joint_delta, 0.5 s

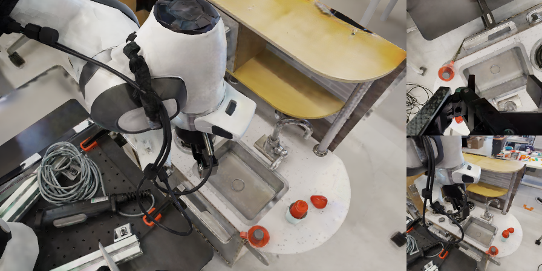R joints -12 -6 -7 -149 -3 144 6, 417 -138 332, 0 0 -100, 37 93 0, 64. Camera 242 -355 897, 33 38 -87, 76 -65 0

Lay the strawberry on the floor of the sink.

R477644484611561536440501
